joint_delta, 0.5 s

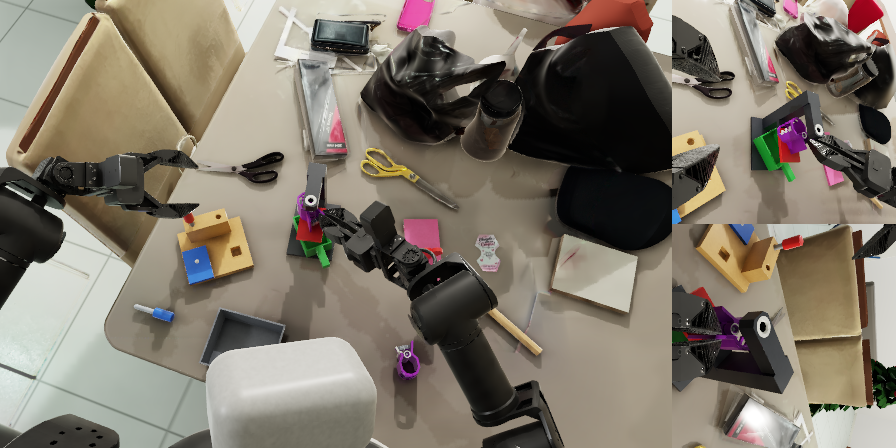R joints -19 -25 24 -120 -24 53 17, 527 -6 135, 60 67 -44, 75 -67 1, 4. L joints -41 67 -34 -100 25 10 -60, 530 236 220, 33 -71 -62, -92 -10 -38, 64. Camera 32 -48 1164, 42 2 -91, 7 -100 1

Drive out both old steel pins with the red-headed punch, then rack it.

R500500500500500500500496 L601501557585597620477501
